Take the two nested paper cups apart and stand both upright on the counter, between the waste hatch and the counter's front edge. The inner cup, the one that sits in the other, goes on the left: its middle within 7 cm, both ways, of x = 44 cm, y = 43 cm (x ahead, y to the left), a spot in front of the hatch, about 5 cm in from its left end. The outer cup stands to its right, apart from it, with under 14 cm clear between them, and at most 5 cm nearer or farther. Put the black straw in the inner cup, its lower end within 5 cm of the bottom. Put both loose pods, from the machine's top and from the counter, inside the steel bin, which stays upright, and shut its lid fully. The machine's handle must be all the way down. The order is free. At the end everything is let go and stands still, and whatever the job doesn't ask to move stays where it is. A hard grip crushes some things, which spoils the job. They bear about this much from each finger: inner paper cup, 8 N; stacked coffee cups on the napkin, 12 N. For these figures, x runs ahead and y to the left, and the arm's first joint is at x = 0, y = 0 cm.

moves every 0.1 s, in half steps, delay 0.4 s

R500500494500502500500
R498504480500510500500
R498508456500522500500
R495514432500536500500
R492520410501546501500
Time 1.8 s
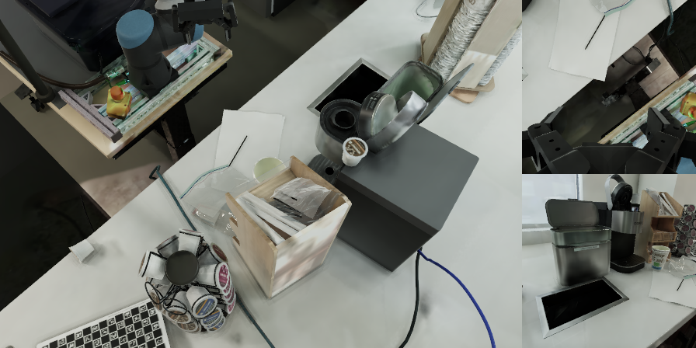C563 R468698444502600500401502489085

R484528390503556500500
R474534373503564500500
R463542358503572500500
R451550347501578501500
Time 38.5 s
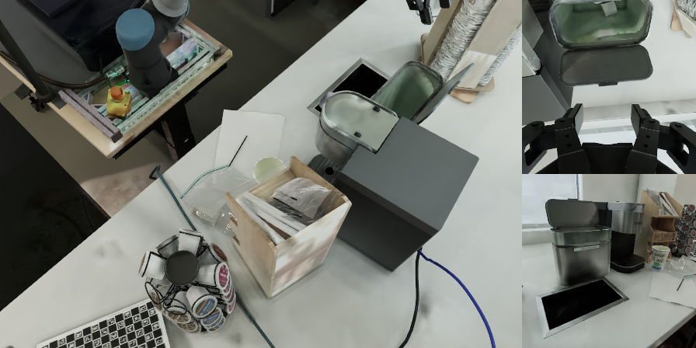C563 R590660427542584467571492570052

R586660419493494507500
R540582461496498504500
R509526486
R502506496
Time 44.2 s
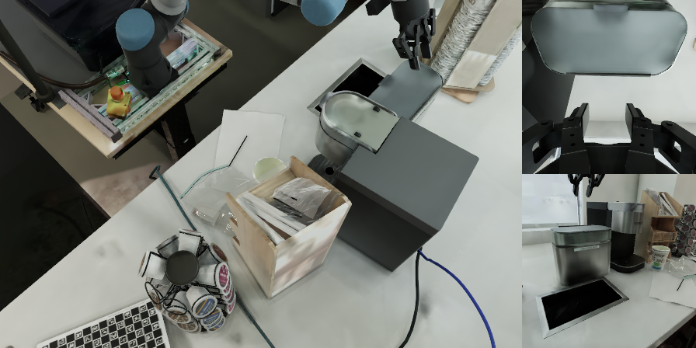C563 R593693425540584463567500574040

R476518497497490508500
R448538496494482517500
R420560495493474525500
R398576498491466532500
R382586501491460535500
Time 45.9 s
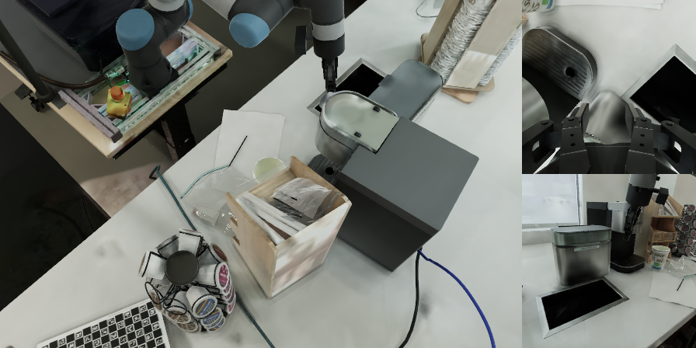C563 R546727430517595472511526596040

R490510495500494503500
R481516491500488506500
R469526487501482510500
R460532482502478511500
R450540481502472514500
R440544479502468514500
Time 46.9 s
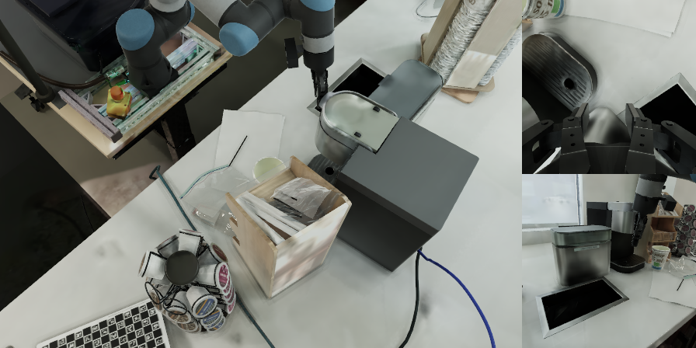C563 R538734426513596476492525596040

R420558489506454516500
R417558492508454515500
R418556496509454513500
R419556500511454512500
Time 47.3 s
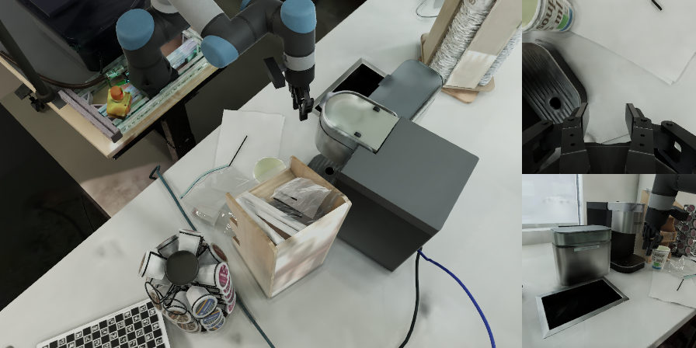C563 R525743423508598481466521592040

R423552505511456509500
R427550506510458508500
R433546509508460506500
R440542511510462505500
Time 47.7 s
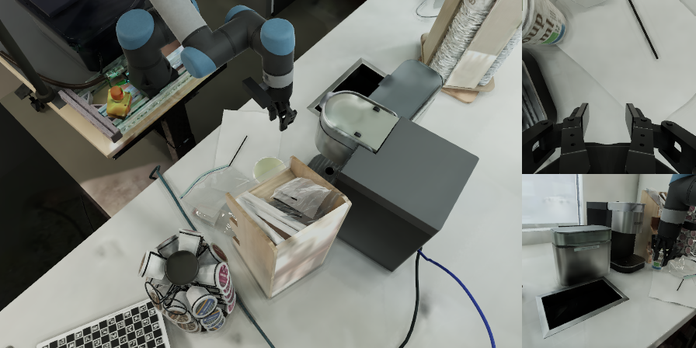C563 R510754422504599488440512579040

R447536513508468503500
R454530512508474503500
R463524512507478502500
R473518509506482500500
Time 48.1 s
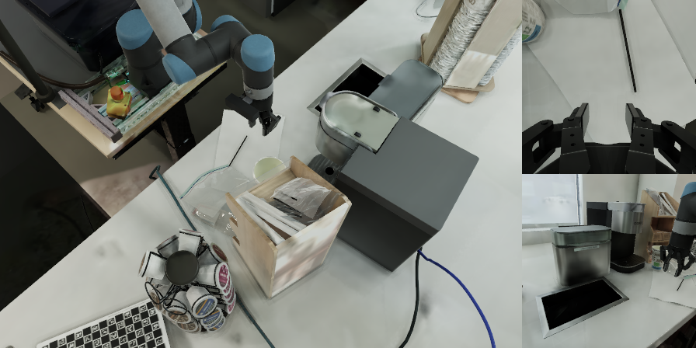C563 R497763423501600494421504561040

R484512506503490500500
R491506502
hold
hold
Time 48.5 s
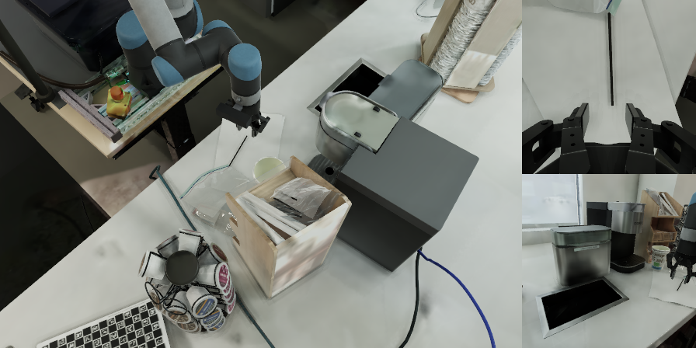C563 R490768425500600499412500547040

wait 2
R499518496
R498550489
R498564486500498500500
R498544491
R500514497
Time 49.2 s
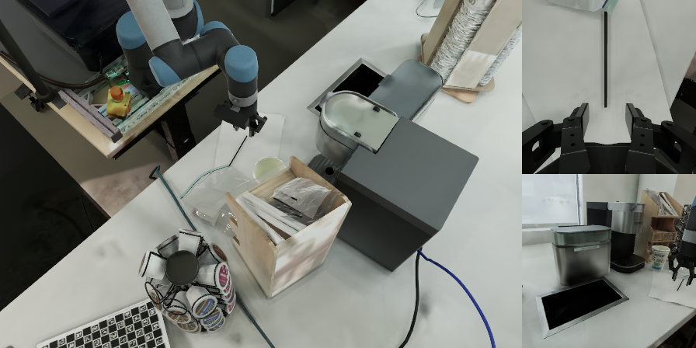C563 R488769426500600500410500544040

hold
hold
hold
R500502500
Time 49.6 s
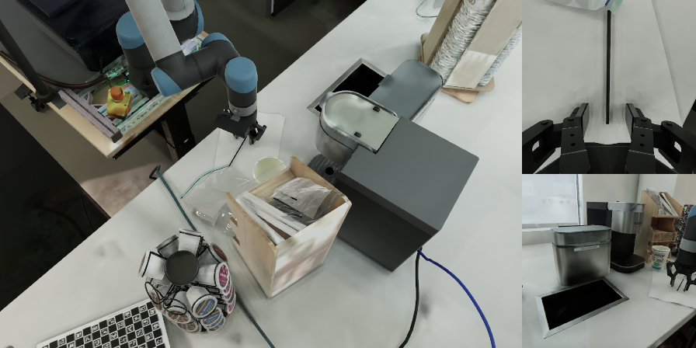C563 R488777424500600500410500543040

R500504500
hold
hold
hold
hold
hold
hold
hold
R500500500
R500498500
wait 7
R500498500500500500460
R500498500500500500460
R500498500500500500463
R500500500499500499479
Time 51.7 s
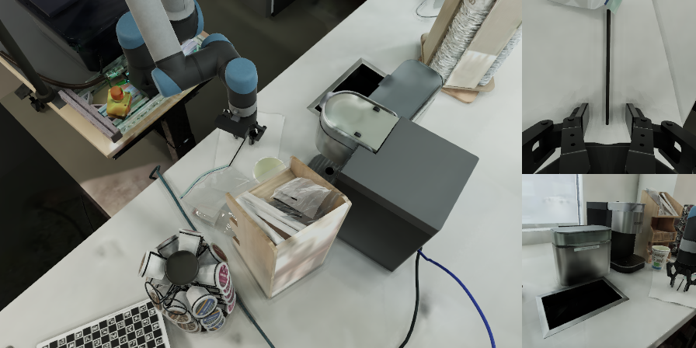C563 R488777424500600500410500543040

R500500500499500499494
hold
hold
hold
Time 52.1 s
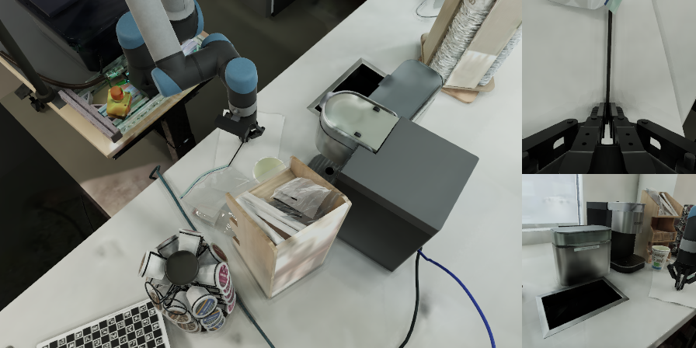C563 R488777424500600500410500543004

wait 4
R503490506
R507480510
R506474513
R504484507
R503494503
hold
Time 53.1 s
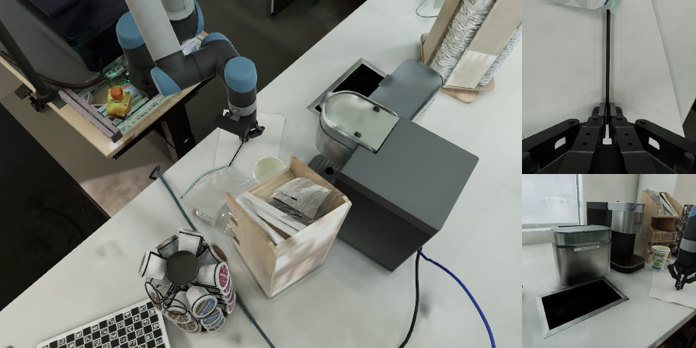C563 R488776424500600500410501543003

hold
hold
hold
hold
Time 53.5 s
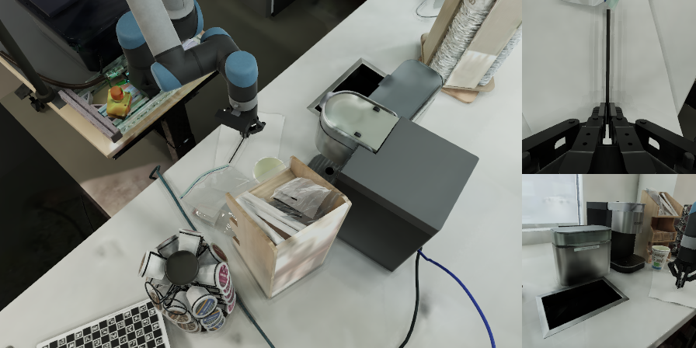C563 R488774426500600499410501543003

hold
hold
hold
hold
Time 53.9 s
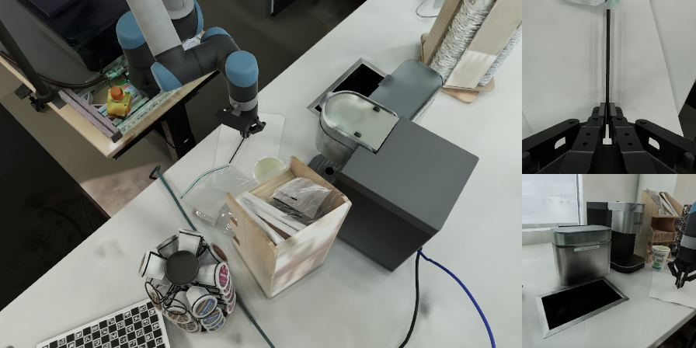C563 R489774426500600499410501543003

hold
hold
hold
hold
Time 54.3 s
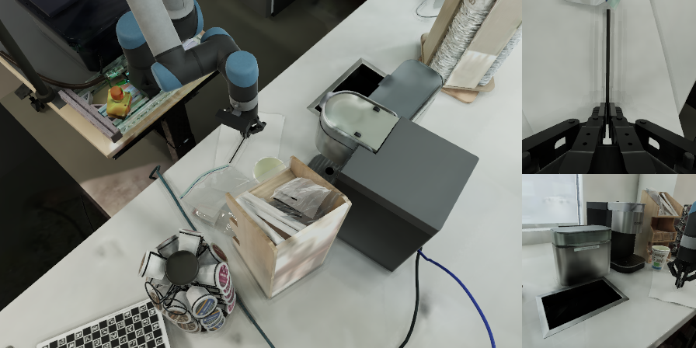C563 R489774426500600499410501543003

hold
R506492495500506497497
R521472478498520483497
R541442452498542464497
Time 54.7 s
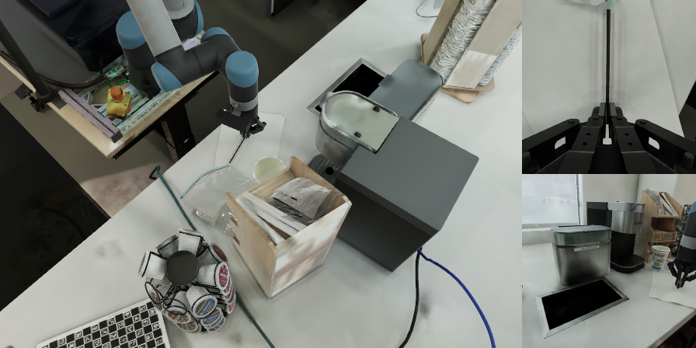C563 R489774426500600500410501543003

R554406429498558445497
R559374414500568435497
R554348408501568429497
R543336410502562431497
R528338421503550435497
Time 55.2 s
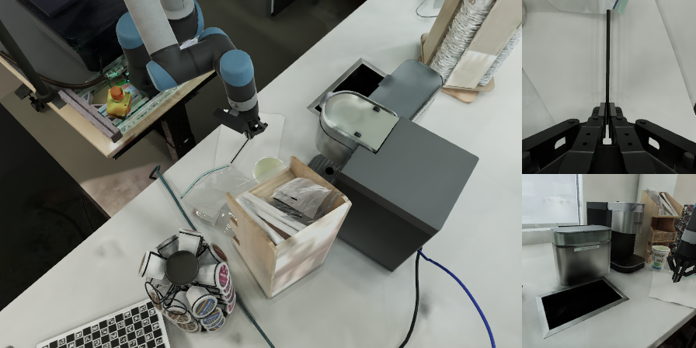C563 R494768421514599498419512557003

R514362441504538448497
R505406463502524466497
R499454484499510484497
R497486494
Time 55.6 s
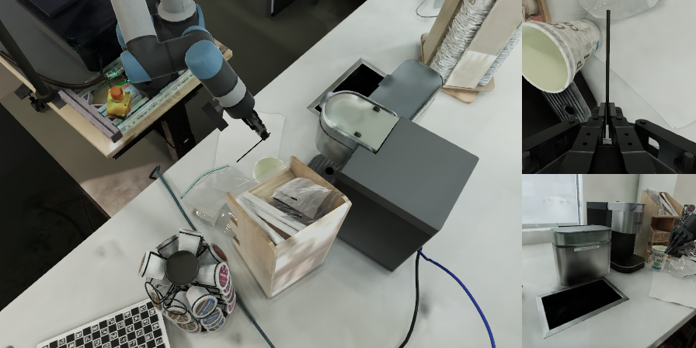C563 R503742405551585486459538583003

R499494499
R499496499
hold
hold
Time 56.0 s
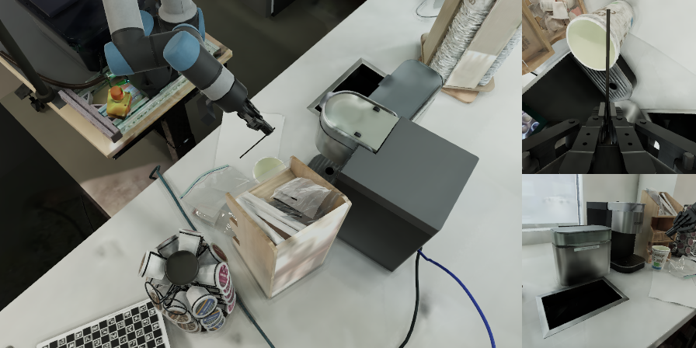C563 R505727399564574480479542588003

R500498494500504497497
R508496485506508489497
R514492471512516478497
R521490457521520467497
R521486449526524460497
R518486446532524455497
